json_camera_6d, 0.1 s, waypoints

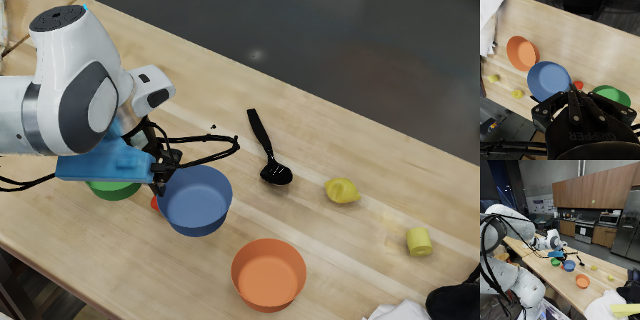R -129 44 947, 25 63 74, -94 -2 33, 2. Camera 897, 0 -62 -79
{"arm": {"position": [-0.129, 0.044, 0.947], "rotation": [-0.225, 0.778, -0.586, -0.942, -0.021, 0.334], "gripper": 0.002}}

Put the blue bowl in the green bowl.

{"arm": {"position": [-0.135, 0.044, 0.945], "rotation": [-0.217, 0.768, -0.603, -0.952, -0.031, 0.304], "gripper": 0.000}}
